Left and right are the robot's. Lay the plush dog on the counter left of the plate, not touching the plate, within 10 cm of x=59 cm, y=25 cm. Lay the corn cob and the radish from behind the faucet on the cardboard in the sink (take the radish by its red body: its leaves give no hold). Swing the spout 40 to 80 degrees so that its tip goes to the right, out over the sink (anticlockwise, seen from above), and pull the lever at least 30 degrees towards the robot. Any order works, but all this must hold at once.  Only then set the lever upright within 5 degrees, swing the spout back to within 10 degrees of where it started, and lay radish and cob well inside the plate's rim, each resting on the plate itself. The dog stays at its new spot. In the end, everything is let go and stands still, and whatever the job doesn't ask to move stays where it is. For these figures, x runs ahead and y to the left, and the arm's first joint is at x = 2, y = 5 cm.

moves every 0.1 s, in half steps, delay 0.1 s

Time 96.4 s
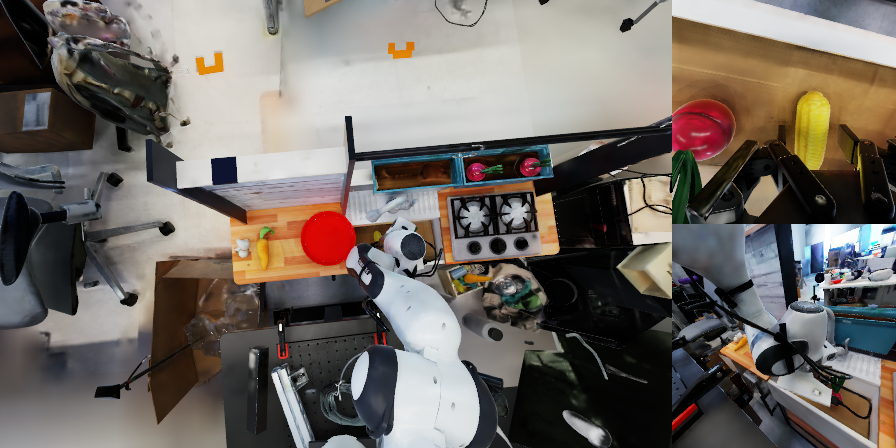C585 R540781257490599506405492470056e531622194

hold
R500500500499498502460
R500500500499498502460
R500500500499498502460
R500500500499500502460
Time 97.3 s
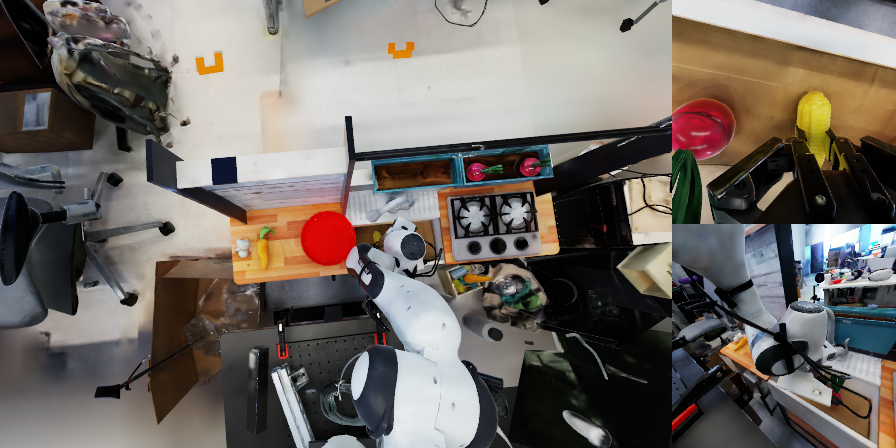C585 R539781257490599506405492470021e531622194

R500500500499500502479
hold
hold
hold
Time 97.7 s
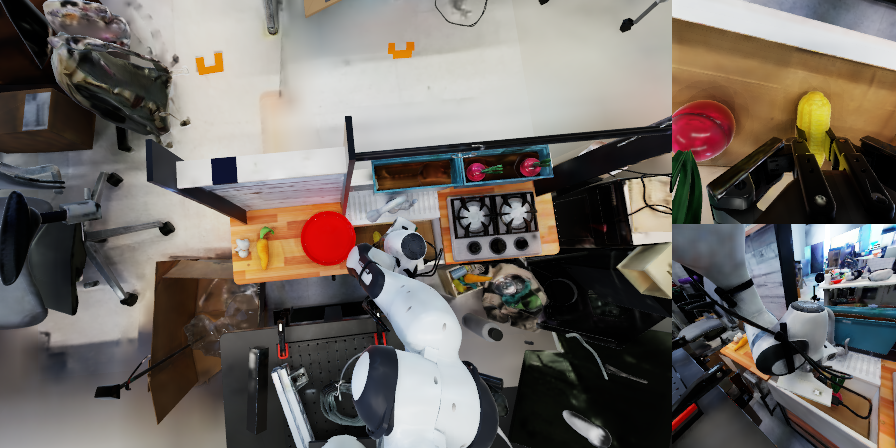C585 R540781256489599505405491470021e531621194

hold
R497502503
R497502503
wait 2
R499484502
R500466500
R501434498
R498404493
R497370485
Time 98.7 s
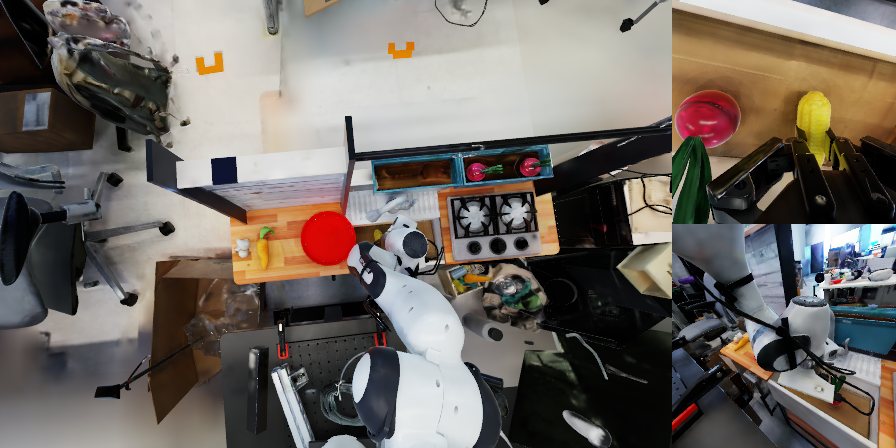C585 R540777259489599506405492470021e531618193

R496346478
R484334470
R473332464
R446368456497504500490
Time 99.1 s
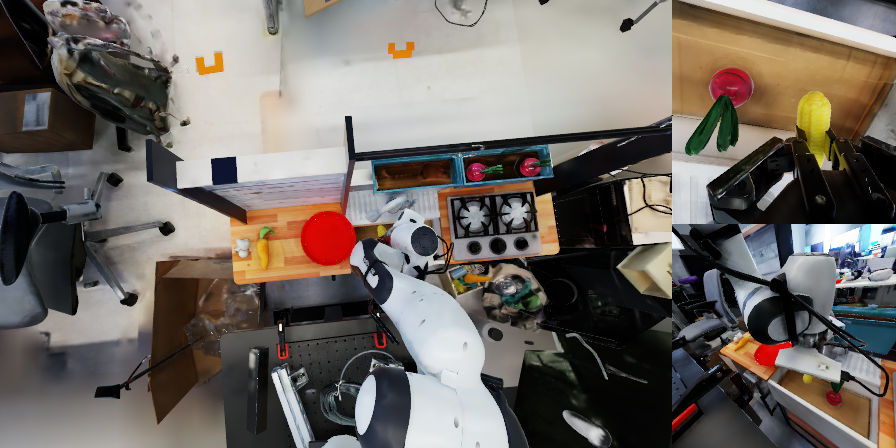C585 R540756261489599507406492468021e530601191

R421404450497506497490
R407438448498508496490
R397466453498508493490
R400480463502510491490
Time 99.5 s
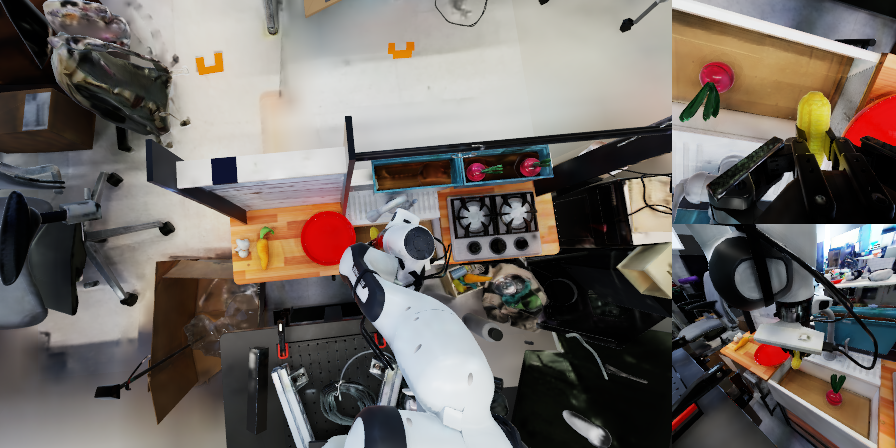C585 R528744256489599504406491467021e524588188

R406488468504510490490
R442490476505510491490
R446490483505512491490
R444488488506512490490
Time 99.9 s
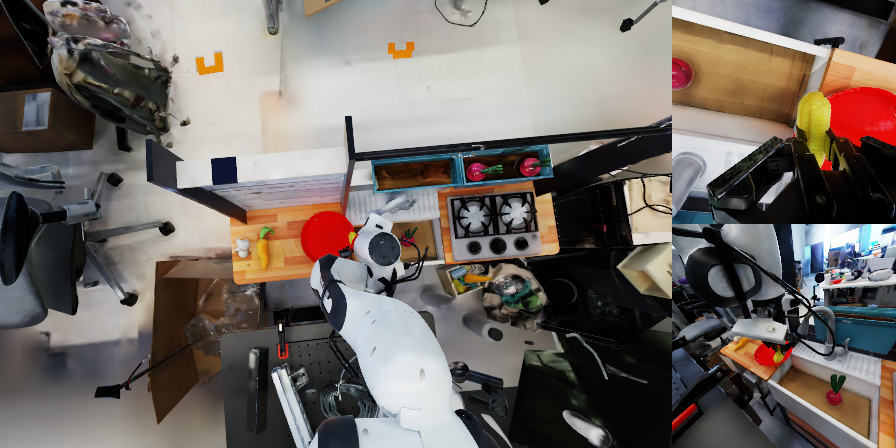C585 R513744253490599504406492467021e515585189

R433488492506512490490
R447488494505512491490
R442488503505512491490
R441488513506512490490
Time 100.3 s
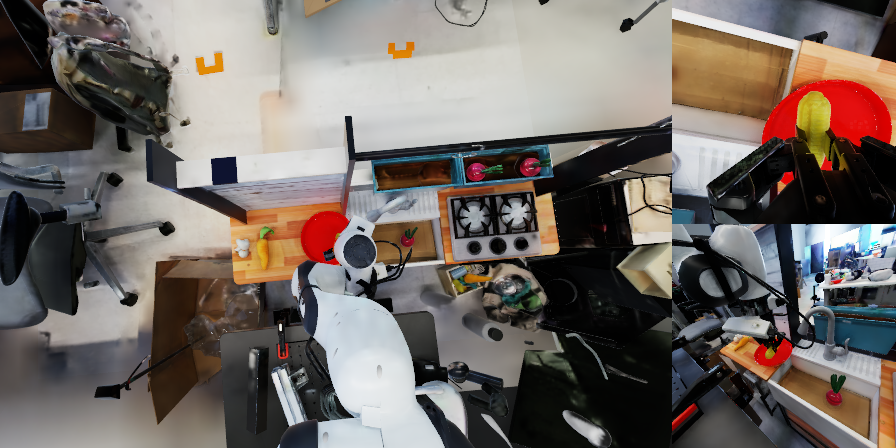C585 R504744253493600504405494468021e507585190

R433488519506512490490
R450488518508510491490
R451506526508510494490
R461520530508512494490
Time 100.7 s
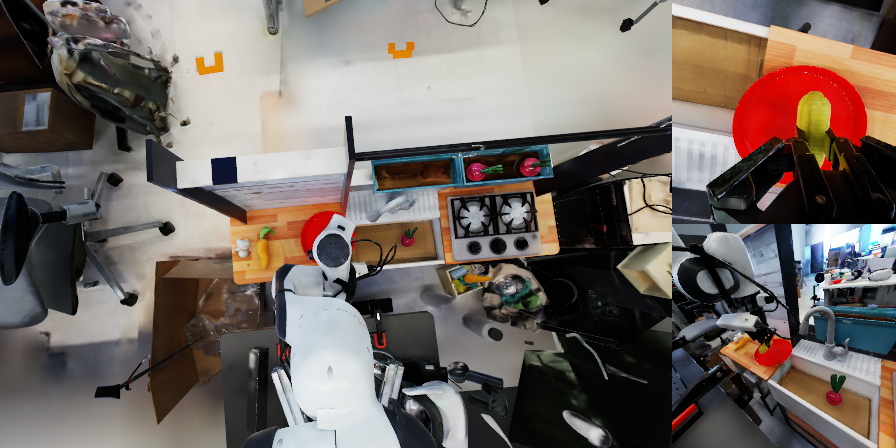C585 R493743254496600505405497469021e498585190

R466530534507512492490
R479532530505510494490
R489540525505510494490
R500544521505510497490
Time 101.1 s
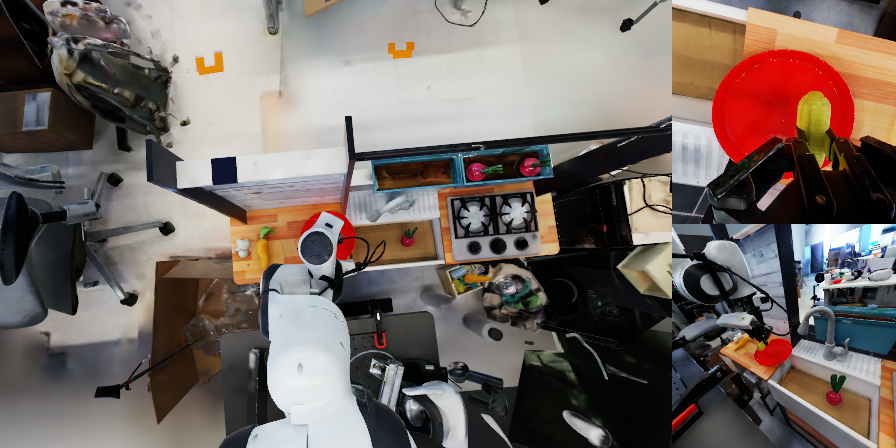C585 R487745256497600506405499470021e492587190

R507544519505510497490
R508542518505508497490
R507536519505508497490
R507526519507508498490
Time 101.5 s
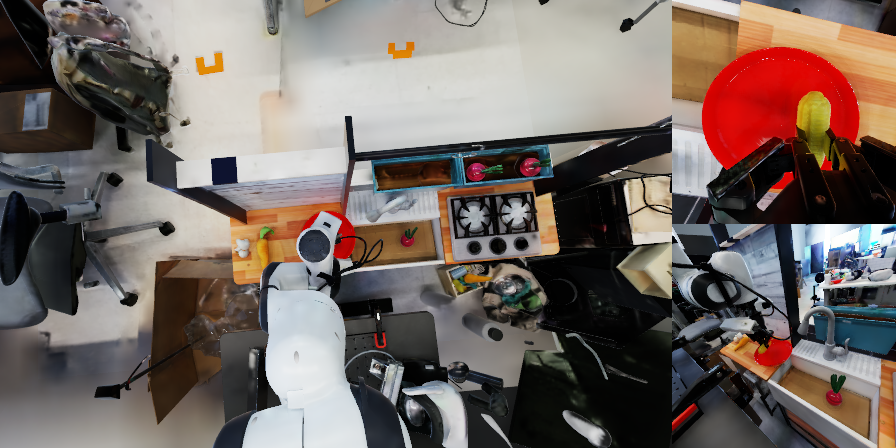C585 R486751257498600505404499470021e491592192

R507524519507508498490
R506524518507508498490
R507526517507508498490
R507526517507508498490
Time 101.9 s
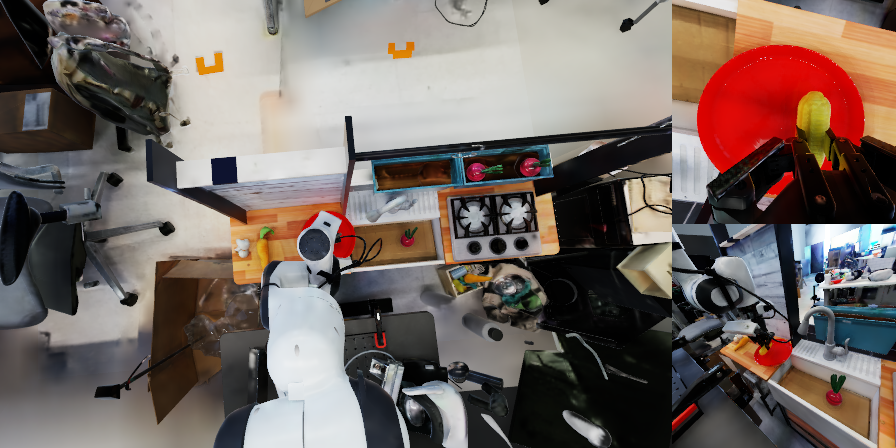C585 R486753257498600505404499470021e491594193

R507522517507508498490
R507516517507508498490
R507512517507508498490
R507508517507508498490
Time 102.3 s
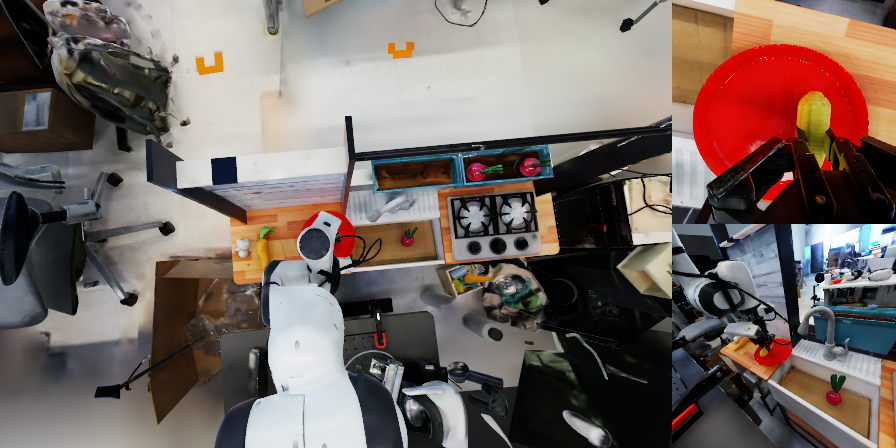C585 R486755257498600504404499470021e491596194

R507508514507508498490
R507508514507508498490
R506508511507508498490
R505506507505506497490
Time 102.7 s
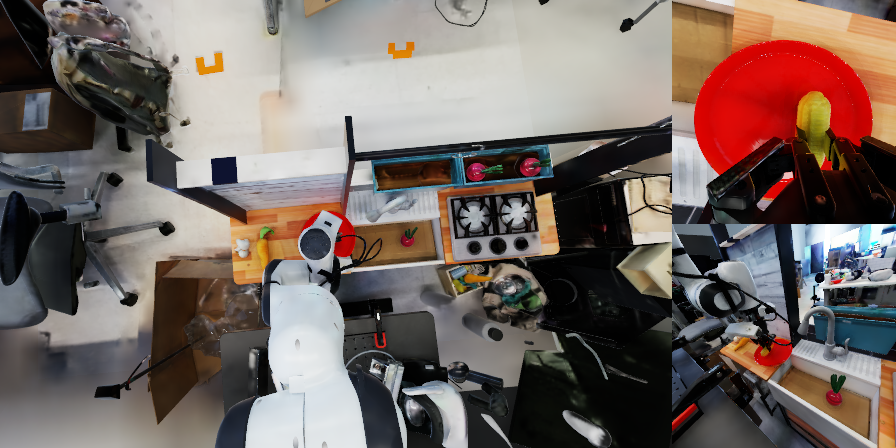C585 R487755259498600507404500473021e491597194

R500504503
hold
hold
hold
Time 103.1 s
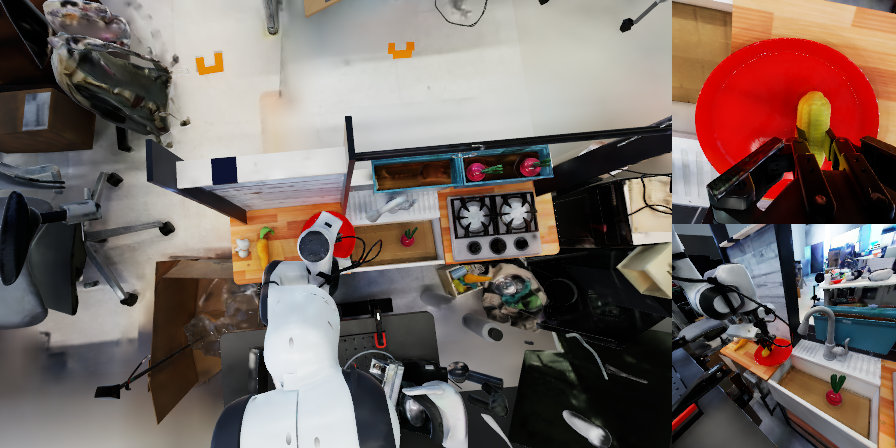C585 R487756259500600508403502474021e489598194

R503496500
R503498500
hold
hold
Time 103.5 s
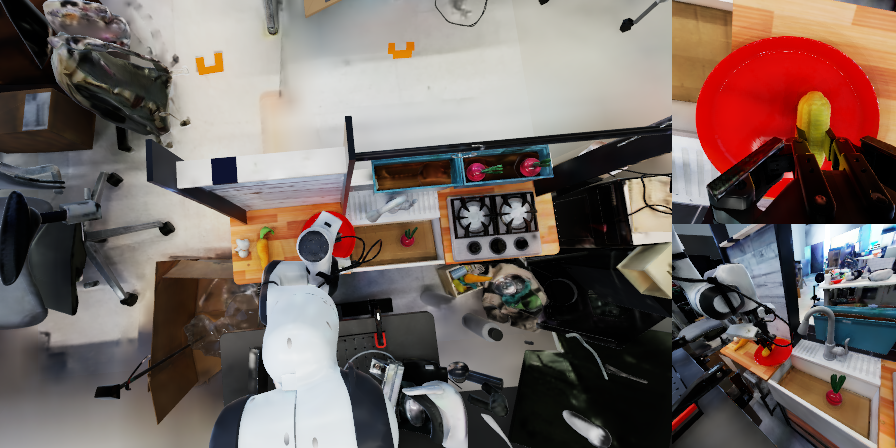C585 R487756259500600508403502475021e489598194

hold
R498498499499498502540
R498498499499498502540
R498498499499498502540
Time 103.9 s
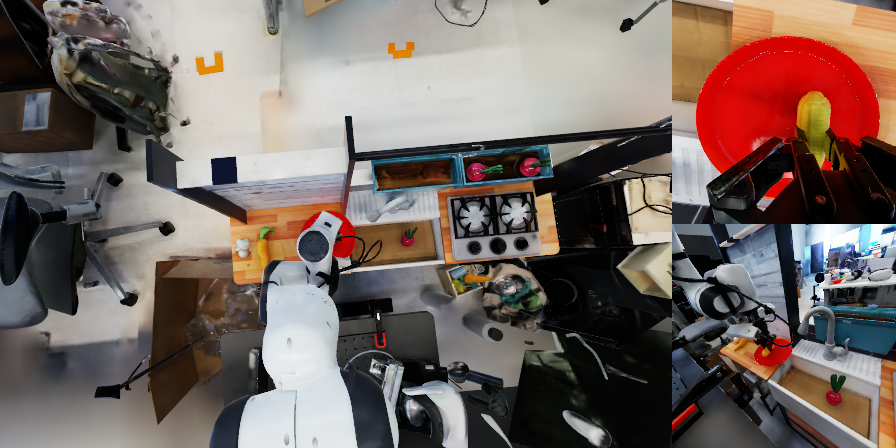C585 R487756259500600508403502475026e489598194

R498498499499498502540
R498498499499498502534
R498498499499498502525
R500498497499498502516
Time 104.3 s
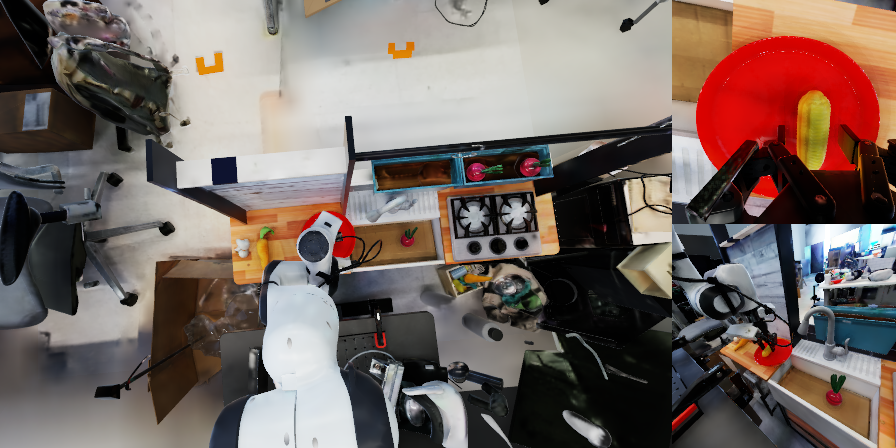C585 R487756259500600508403502475066e489598194

R498498499499498502507
hold
hold
hold
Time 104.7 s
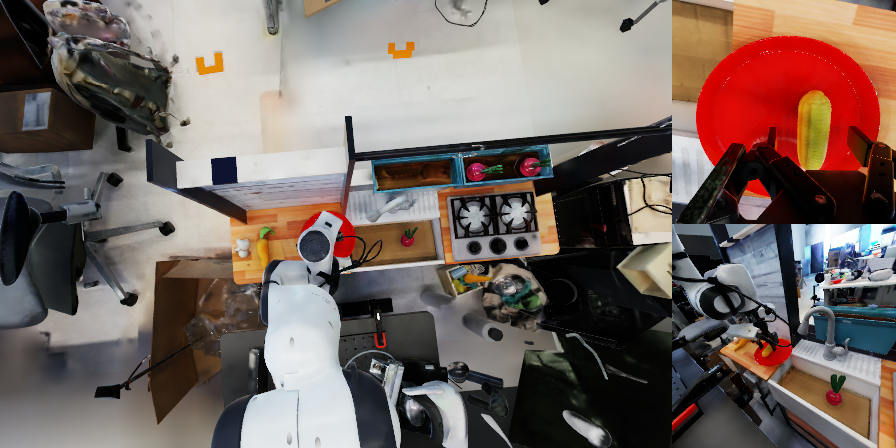C585 R487756259499600508403501474073e489598194

hold
hold
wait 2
R501480496
R501460496
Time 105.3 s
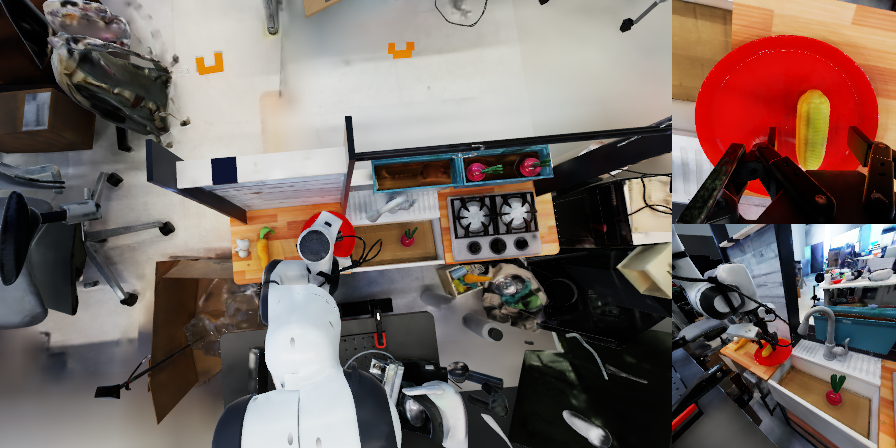C585 R487756259499600508403501474073e490596193

R509426492
R517396483
R547408467500502500500
R573430452500504497500
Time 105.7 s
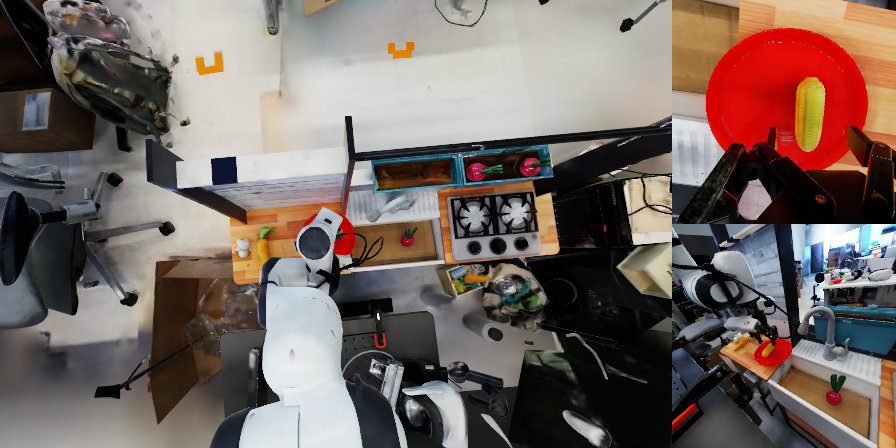C585 R487745261498600509403500474073e492590191

R594456441500506497500
R577478448
R577490461501504498500
R578496475506504500500
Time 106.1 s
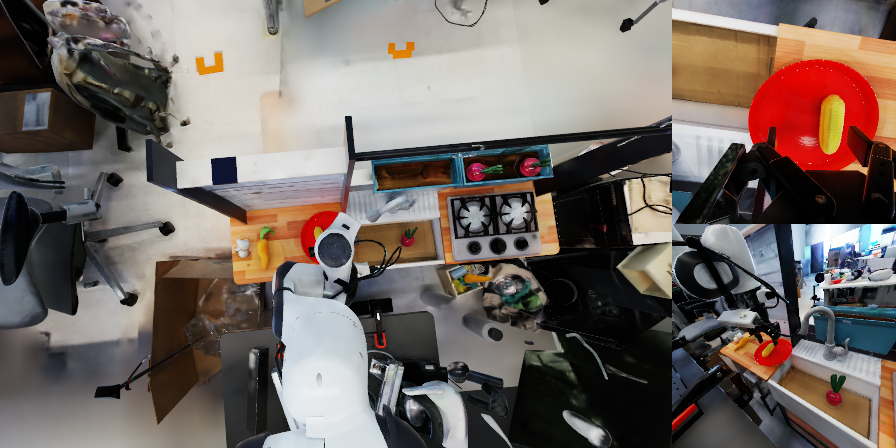C585 R499741255499600507403500477073e497583189

R584500483507504501500
R570500487507504501500
R575502493506504500500
R577502500507504498500
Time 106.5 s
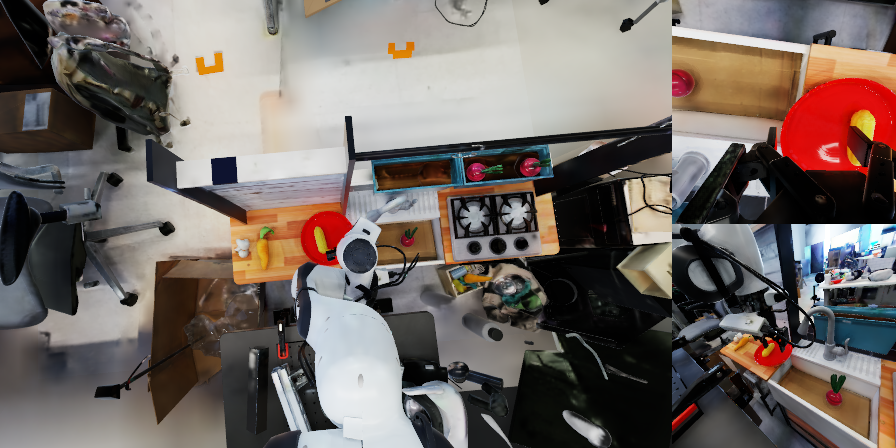C585 R511741253498600507402500479073e505582188

R583504505507504498500
R566504510507502498500
R572506515508504499500
R575510520508504499500
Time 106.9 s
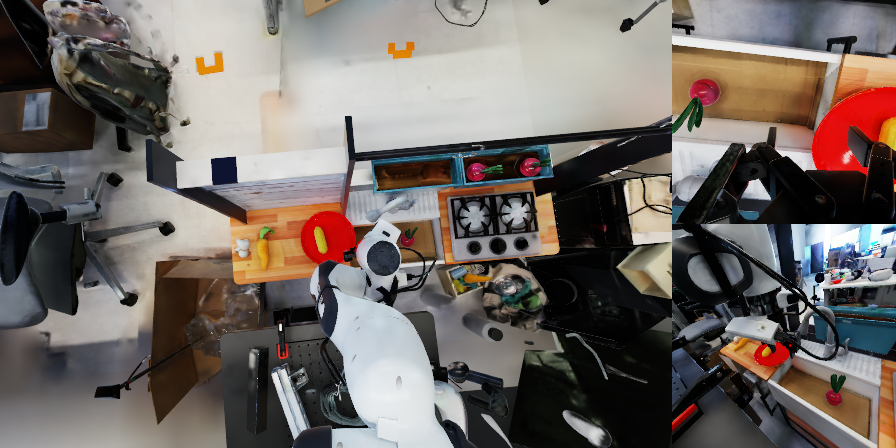C585 R523741252498600507402500480073e512582188

R585514524507504501500
R571516522506504500500
R574522522506504500500
R577526522
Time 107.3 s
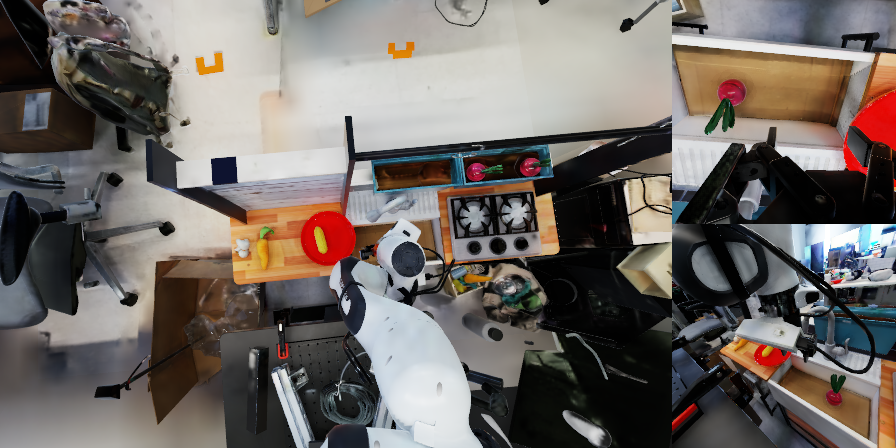C585 R537740254499599510401500483073e520583187

R584528522503504500500
R570526521
R572530520502504501500
R574536522502504501500
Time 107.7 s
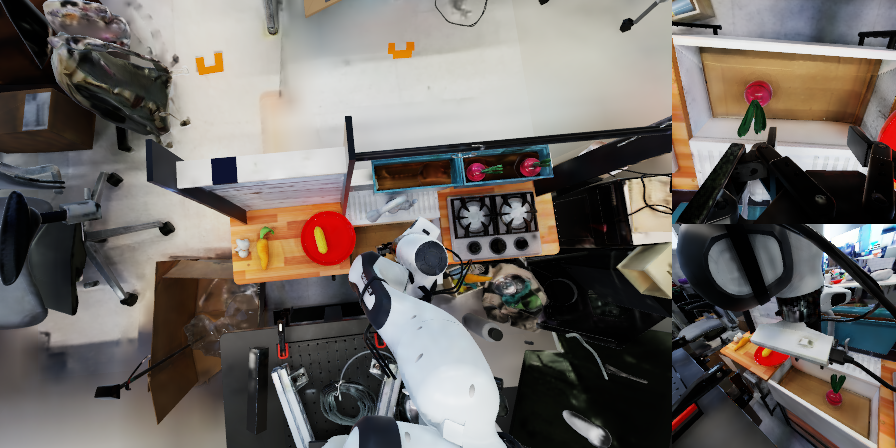C585 R548741255499599511401500485073e527586186

R583540524502506501500
R567538521
R555560519503504500500
R542578518503504500500
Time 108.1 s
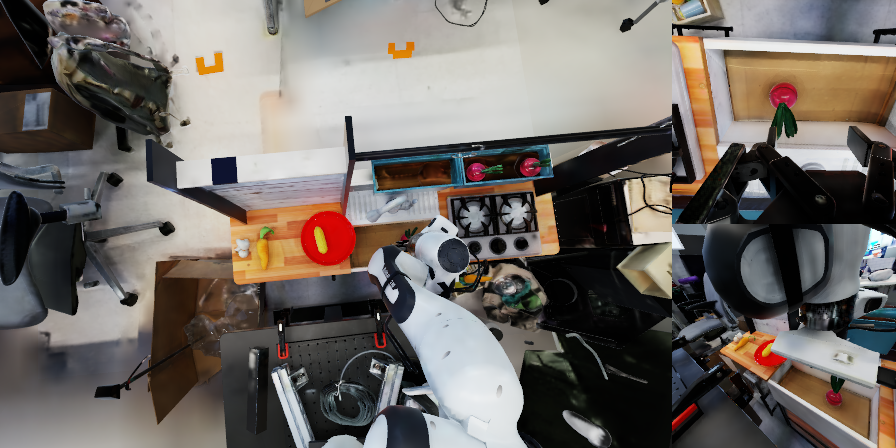C585 R559743256499599511401500487073e532589186

R532590518503504500500
R524580518
R517574517503504500500
R508566518
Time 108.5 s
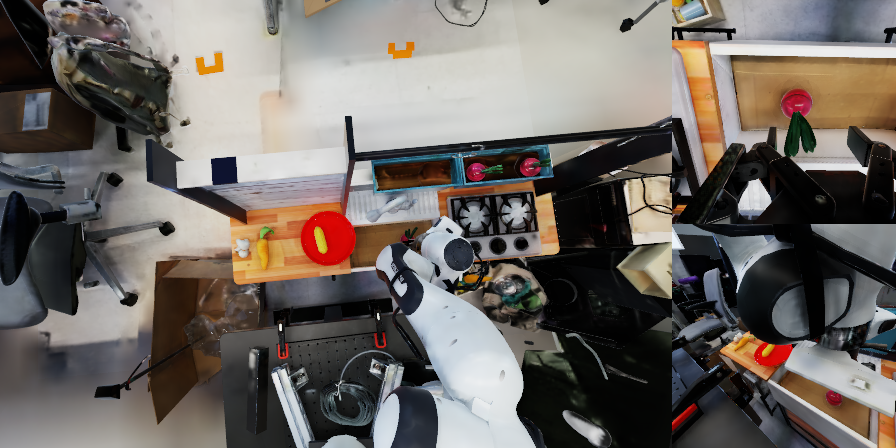C585 R563751257498599511401499489073e536597187

R504560517
R503556515
R504550514506502500500
R504542514504502498500
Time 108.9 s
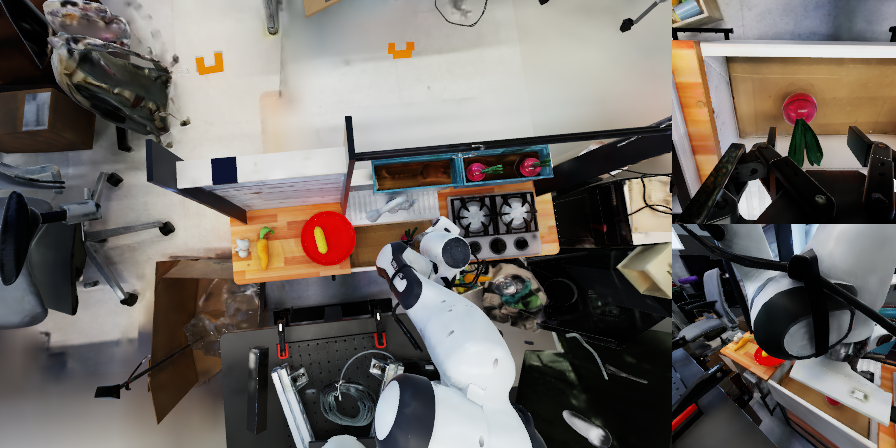C585 R564757257497599511401499490073e537602189

R505538512505502497500
R505538512505502497500
R504538511505502497500
R504540511505502497500
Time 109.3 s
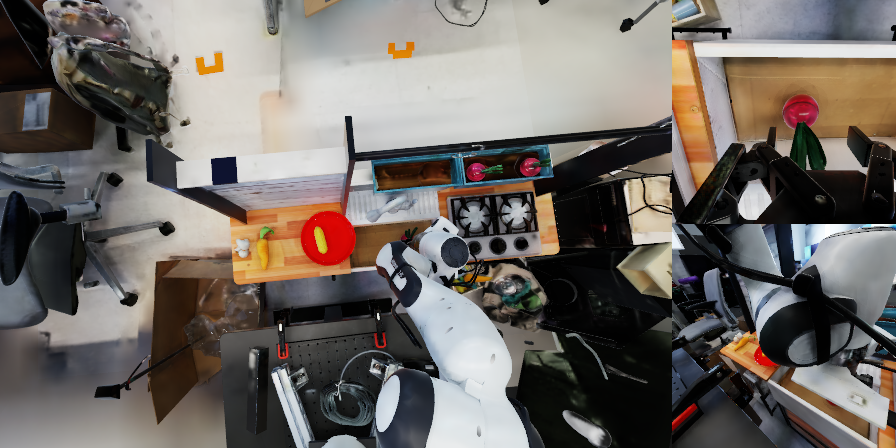C585 R564761257497599511401498490073e537606189

R504536511505502497500
R504530511505502497500
R504526511505502497500
R504522511505502497500
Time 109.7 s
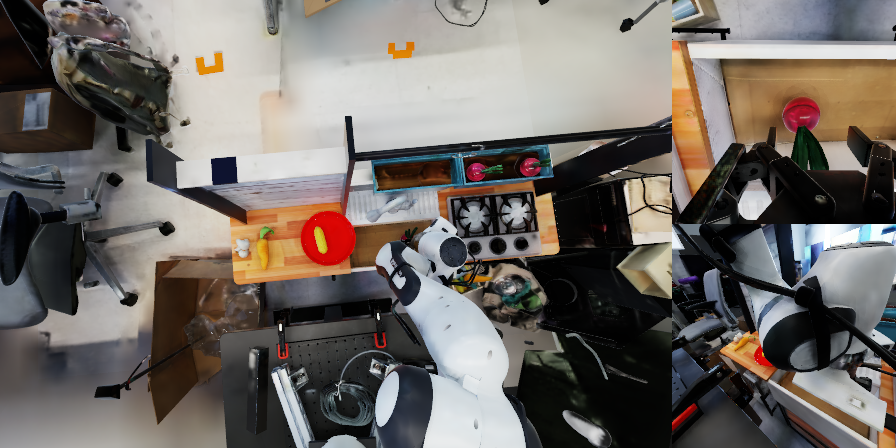C585 R564763258497599510400498490073e538607190

R502520510505502497500
R502520510505502497500
R502518507505502497500
R500514506
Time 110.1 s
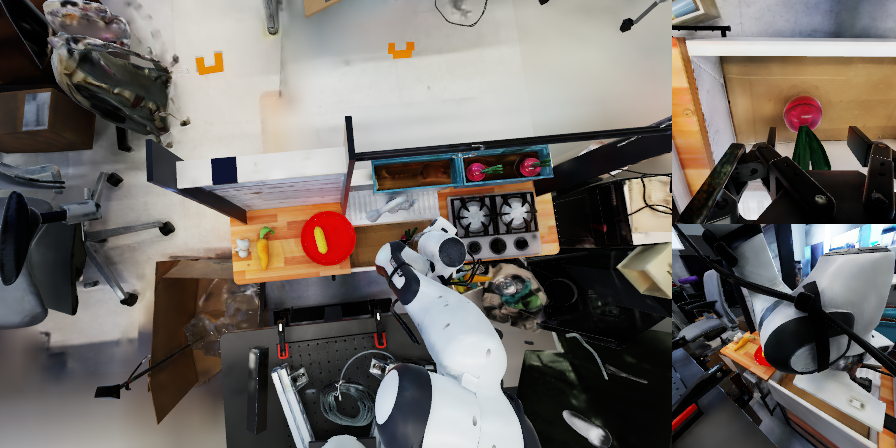C585 R564764258498599512400499490073e538609190

R500508503
hold
R500496503
R502494501
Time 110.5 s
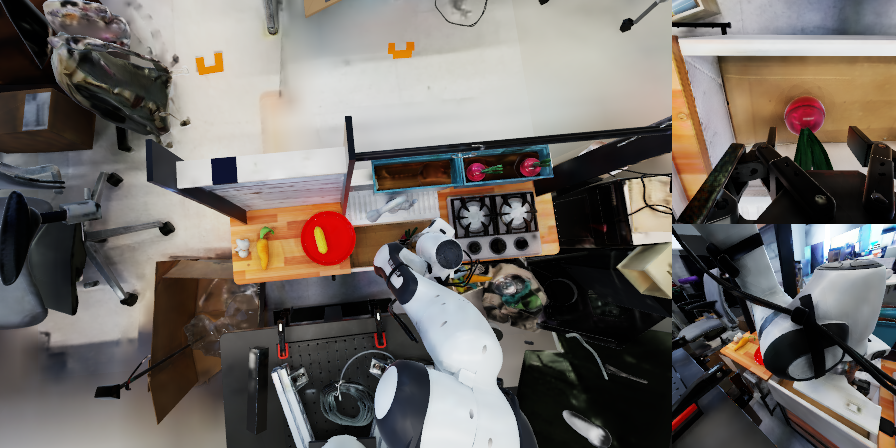C585 R564766259499599513400500491073e538611190

R500496500
R498496499
R498496496
R498496496
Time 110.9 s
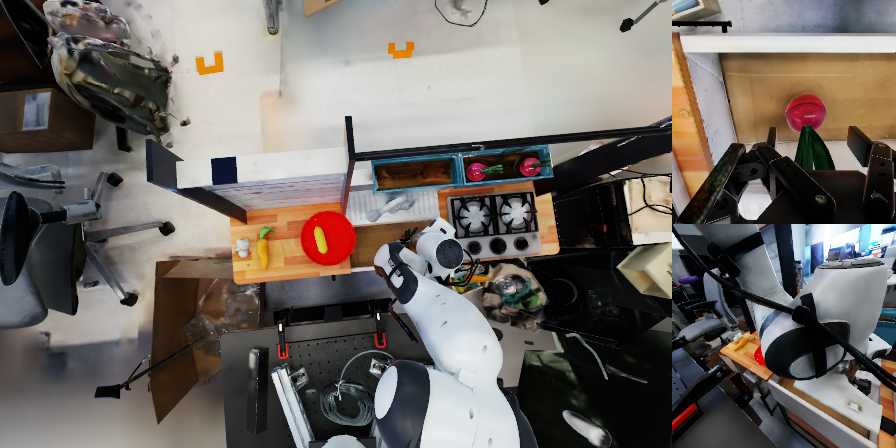C585 R565765259499599514400500491073e538611190

R498496496
R498498496
R498498496
R498498496
R498498496
R498498496
R498498496
R498498496
R498498496
R498496496
R497496497
R498496499
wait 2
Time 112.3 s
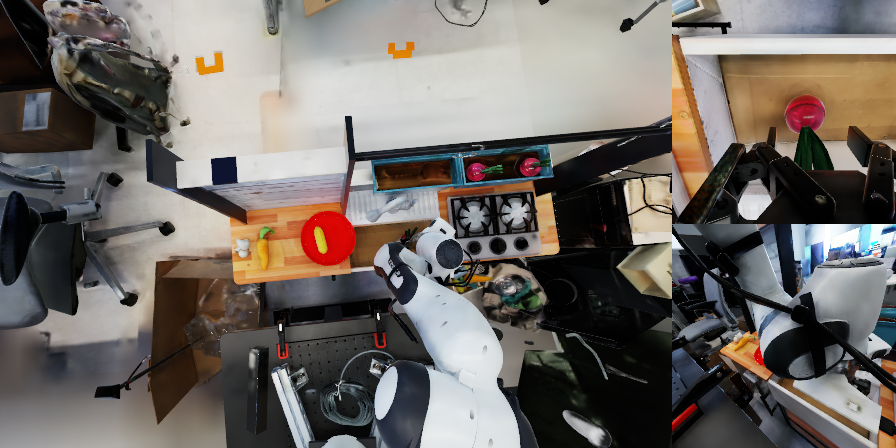C585 R564765259499599513400500491073e538610190

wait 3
R500520500
R500538503
R500538503
R502550507
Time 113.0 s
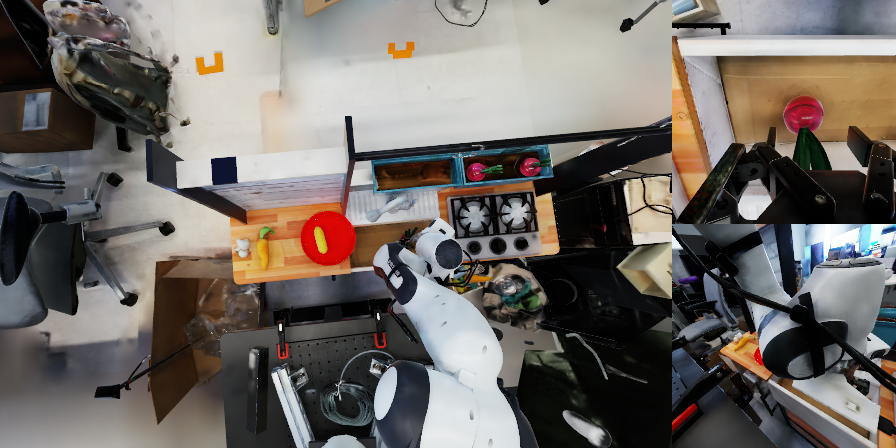C585 R563766258498599513400499491073e538611190

R505554512
R508556518
R510554519
R511550520
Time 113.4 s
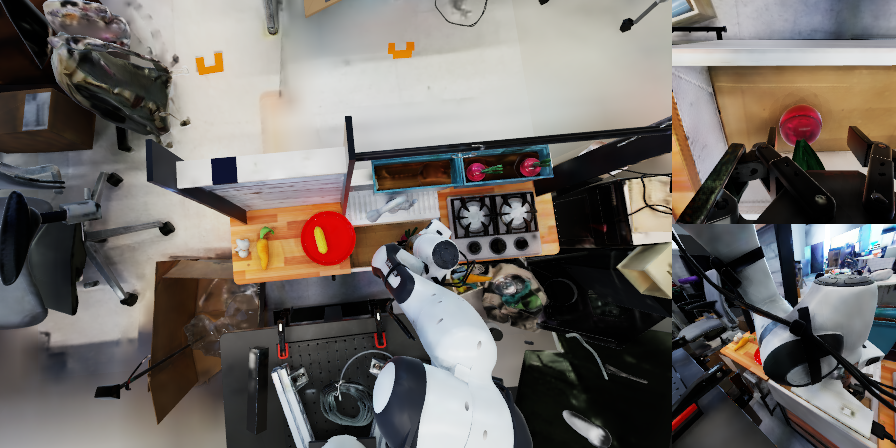C585 R563771257498599512400499491073e538614191

R511542520
R510538519
R510538519
R508538518
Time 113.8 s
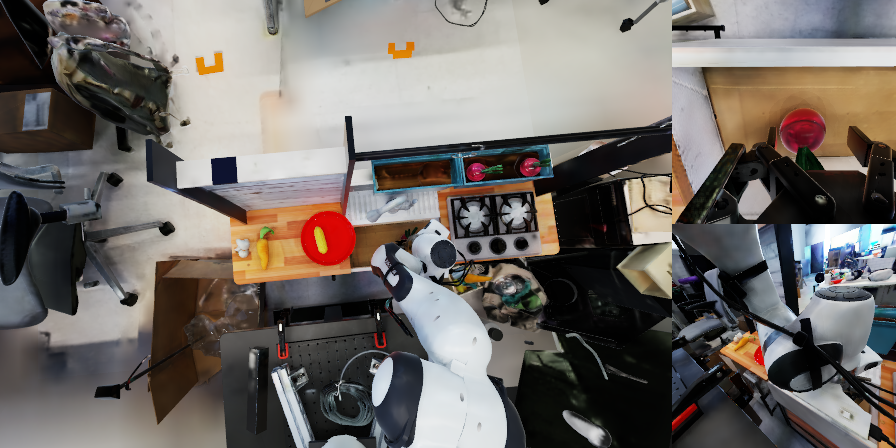C585 R563774258498599512400499491073e538618191

R510540516
R508534515
R509530514
R509524514
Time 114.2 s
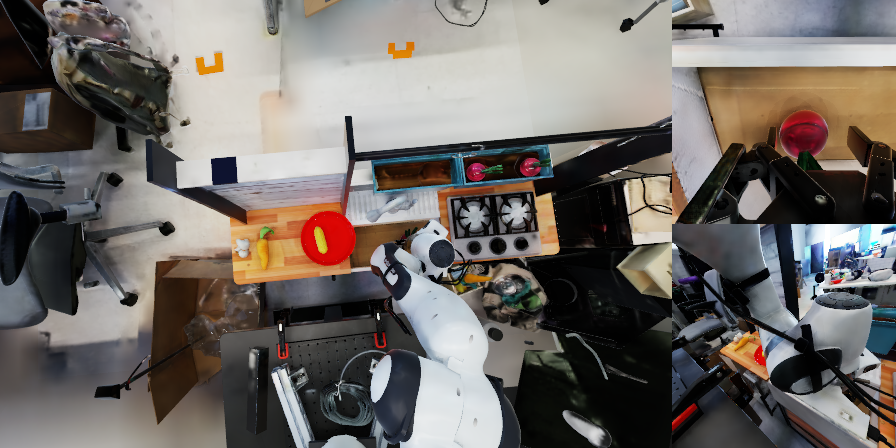C585 R563776258498599512400499491073e537620191

R509522514
R509520514
R509520514
R508518512
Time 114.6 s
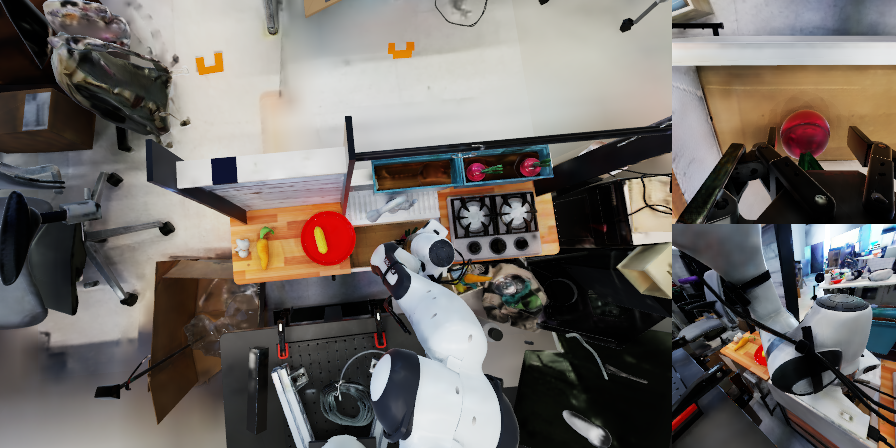C585 R563777259498599513400499491073e537621191

R506514508
R506508505
R505502504
hold
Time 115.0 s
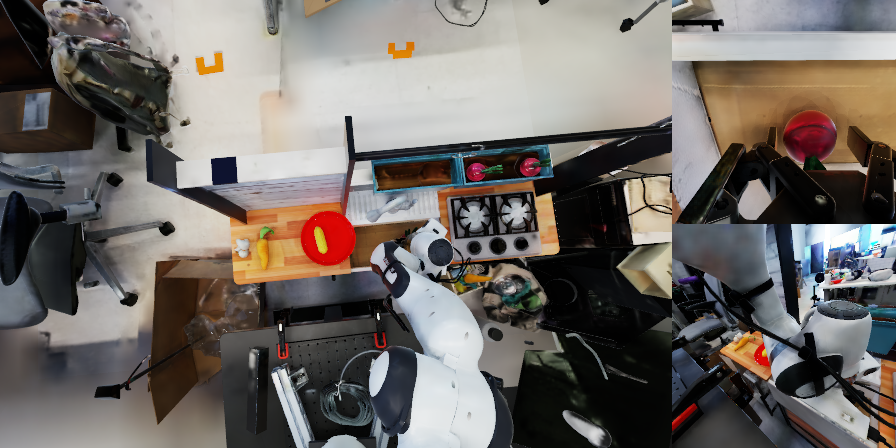C585 R564779260498599513400500491073e537624191

R500496500
R500496497
R498496496
R498496496
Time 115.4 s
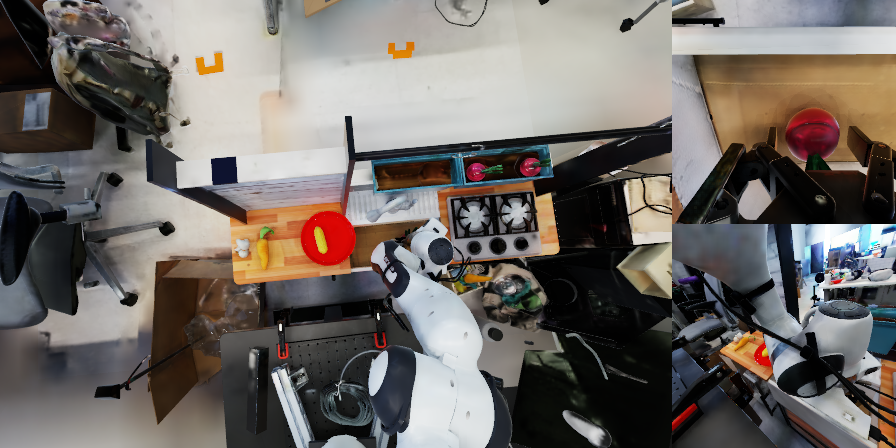C585 R564779260499599513400500491073e537625191

R498496496
R498496496
R498496496
R498496496
R498496496
R498496496
R498496496
R498496496
R500496497
R500496497
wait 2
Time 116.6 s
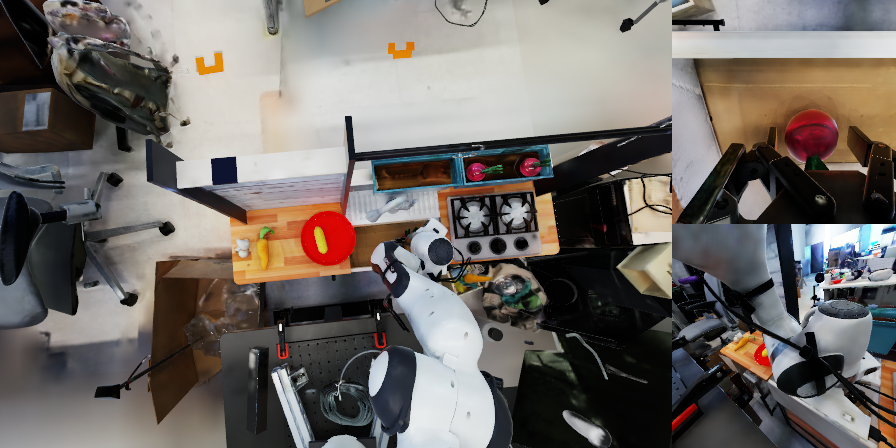C585 R564779260499599513400500491073e537624191

hold
hold
hold
hold
R502500501500500500460
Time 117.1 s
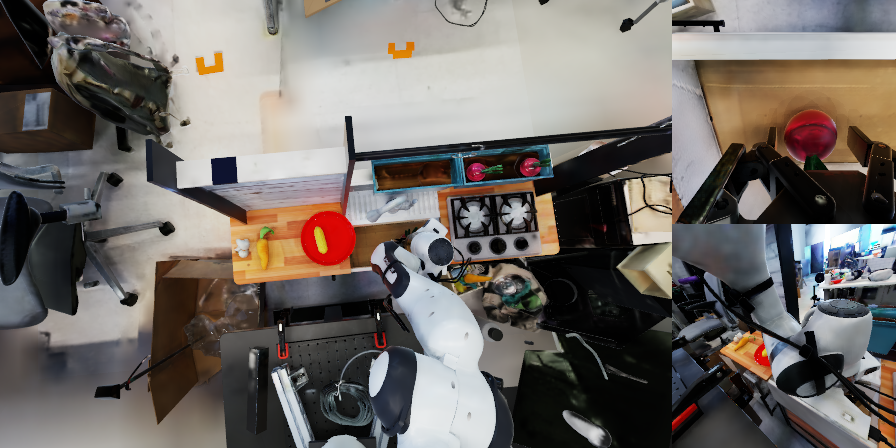C585 R564779260499599513400500491073e537624191

R502500501500500500460
R502500501500500500460
R500500503500500500460
R500500503500500500460
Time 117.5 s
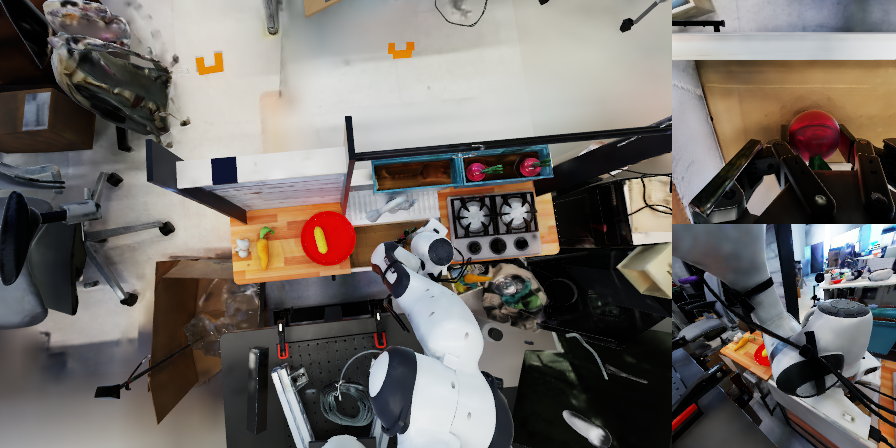C585 R564779260499599513400500491051e537624191

R500500503500500500460
R500500503500500500460
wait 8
R500482500
R500462500
R500424497
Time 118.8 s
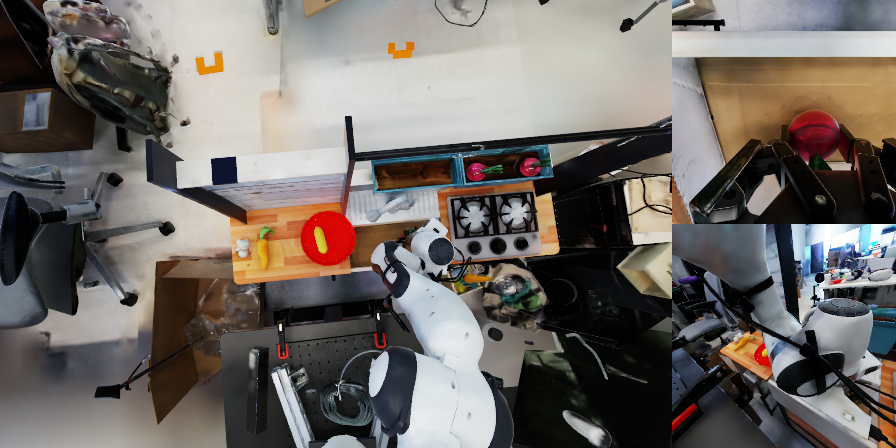C585 R564778260499599513400500491051e537622191

R498392490
R496358483
R493336475
R472330471497502503490
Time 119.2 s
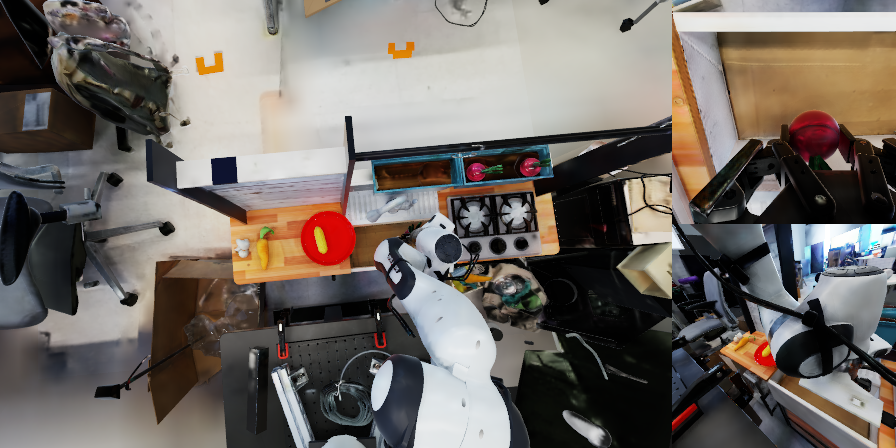C585 R566762264499599515400501491051e536609190

R451334465
R422380464496506505490
R398424465496506505490
R386462470496508505490
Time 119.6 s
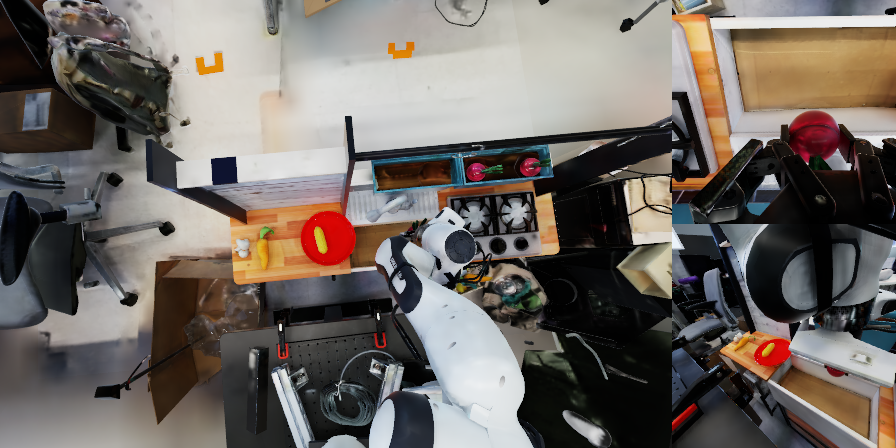C585 R561743263499599514400500492051e533593187

R409486474499508504490
R416494480500508503490
R424494487503510503490
R419494493504510501490
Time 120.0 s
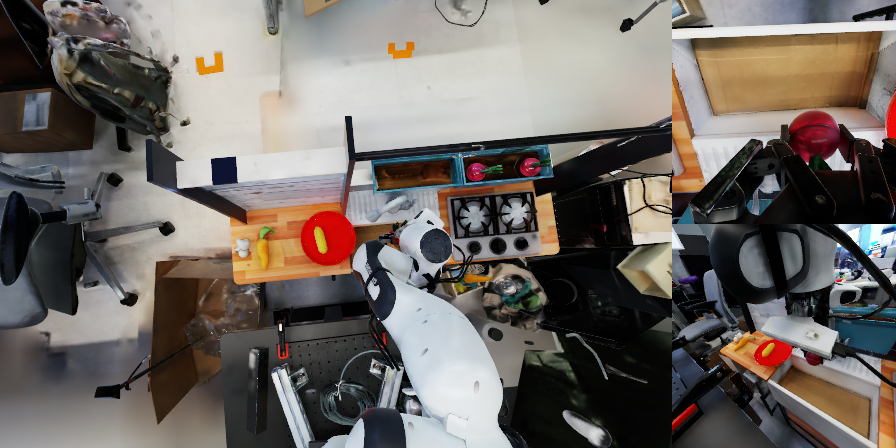C585 R545740261496599511400497495051e526587187

R432492496504508501490
R428492498504508501490
R425492498504510501490
R418492497506512500490
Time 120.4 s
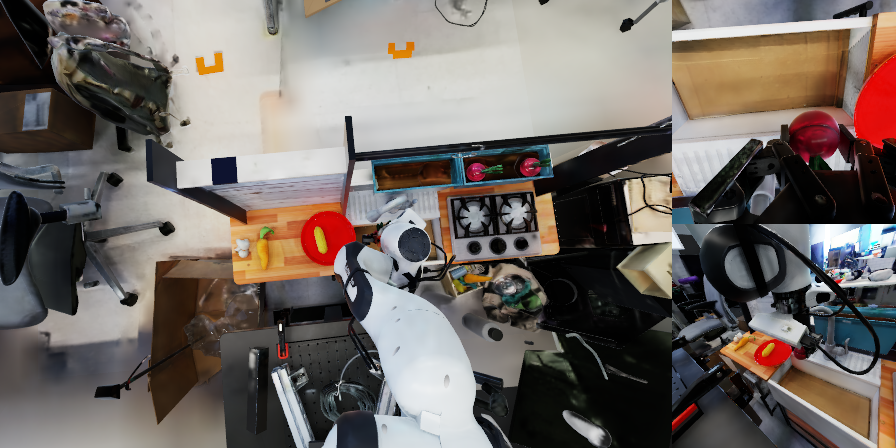C585 R531740261495599510400495499051e519586189

R432492496506510500490
R429492497506510500490
R426492497504510501490
R419492499506510502490
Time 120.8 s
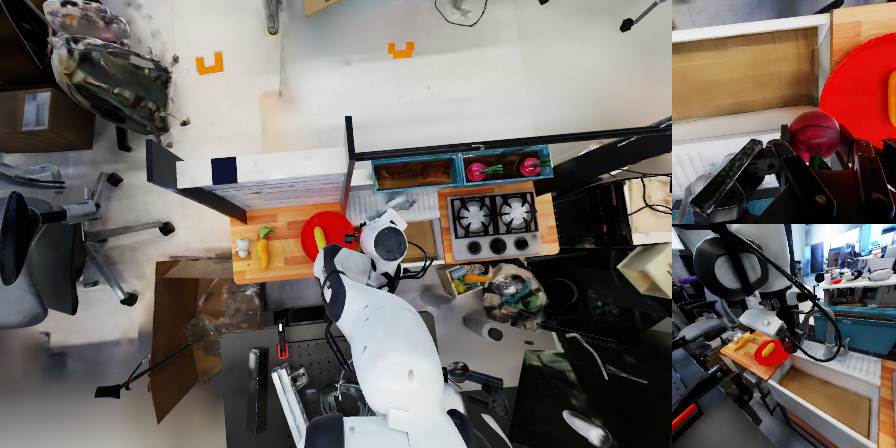C585 R520740261494599510400494502051e513585189

R435492499507508501490
R435506499507508501490
R436518500504510501490
R439526500504510501490
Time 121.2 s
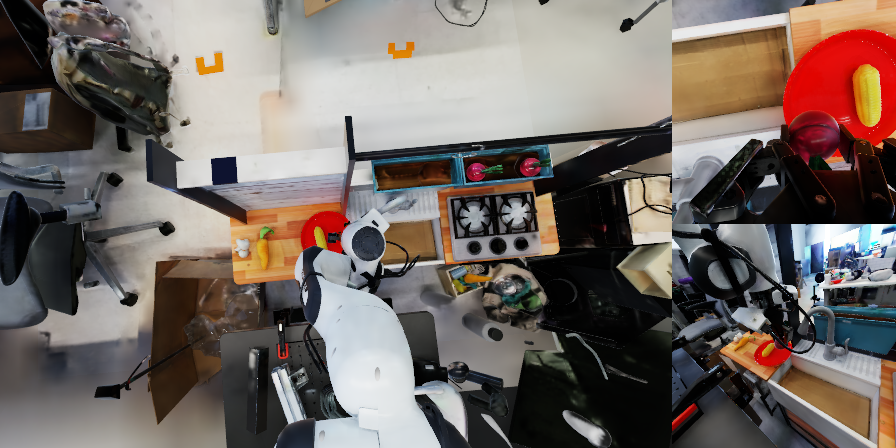C585 R507740262493599510400493505051e506585190

R456526502506508500490
R476538506506506500490
R495546509507504498490
R507550514507504498490
